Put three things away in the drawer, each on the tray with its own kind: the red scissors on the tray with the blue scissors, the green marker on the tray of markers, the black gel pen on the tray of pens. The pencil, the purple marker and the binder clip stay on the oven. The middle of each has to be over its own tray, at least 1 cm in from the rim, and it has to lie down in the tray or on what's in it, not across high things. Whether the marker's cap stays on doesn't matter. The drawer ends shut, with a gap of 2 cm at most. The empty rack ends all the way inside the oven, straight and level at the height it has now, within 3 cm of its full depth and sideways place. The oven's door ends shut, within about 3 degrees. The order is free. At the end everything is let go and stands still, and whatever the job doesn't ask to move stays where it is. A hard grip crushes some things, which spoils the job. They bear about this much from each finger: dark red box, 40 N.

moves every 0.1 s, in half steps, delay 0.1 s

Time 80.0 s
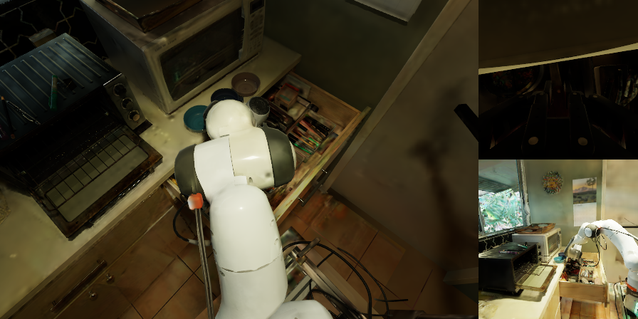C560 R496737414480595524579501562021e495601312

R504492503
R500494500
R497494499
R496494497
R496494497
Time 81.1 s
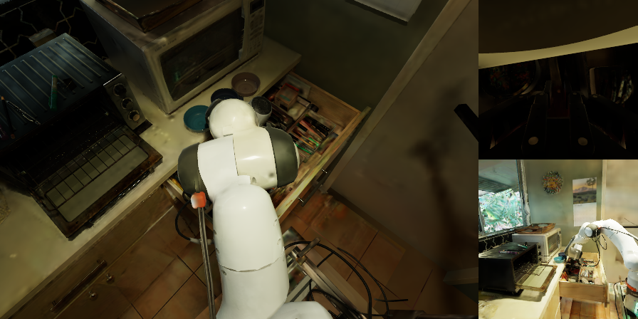C560 R497736415479595525579501562021e496601312

R499500494
R501500493
R501500493
R500500496
hold
hold
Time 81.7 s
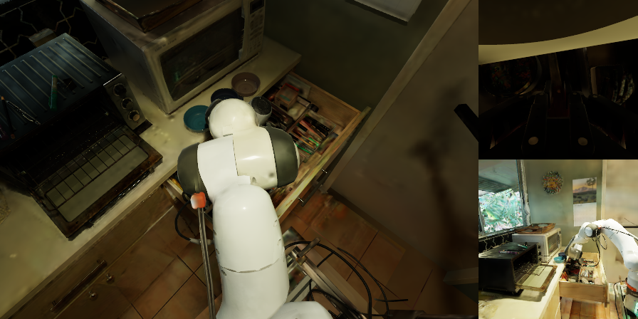C560 R497736414479595525579501562021e496600312

hold
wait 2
R503500501500500500515
R503500501500500500515
R503500501500500500515
R502502499500500500508
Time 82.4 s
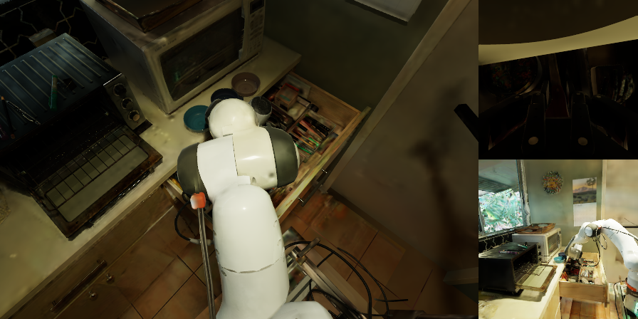C560 R497736414479595525579501562031e496600312

R500502500
hold
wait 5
R503478494
R509456488
R515416474499498498500
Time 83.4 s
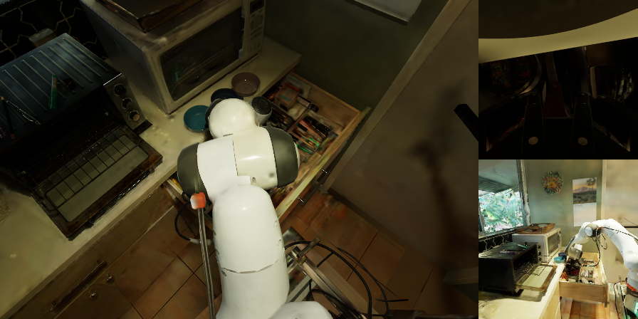C560 R497735414480595525579500562036e496598310

R516384459
R507358430494492497500
R495342403491488496500
R480338379485488494500
R467338361485488492500
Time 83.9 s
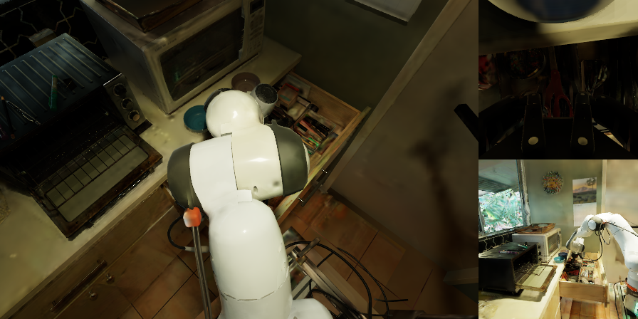C560 R499712407481595524575498566036e497583298

R449348348485488492500
R435358342487490493500
R411382341489492497500
R396400342492496498500
R381420348495498498500
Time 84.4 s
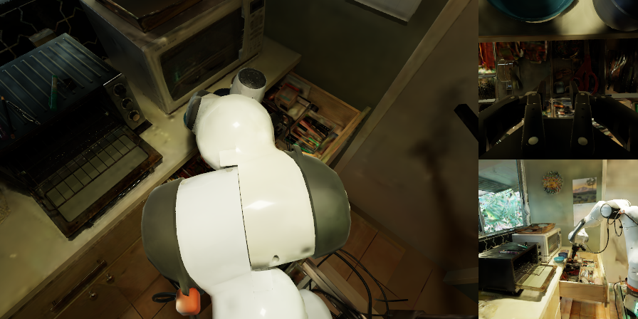C560 R485688383483597517569500572036e499565273

R375434354
R370440361
R371442367499502498500
R372442374
R374440377503502496500
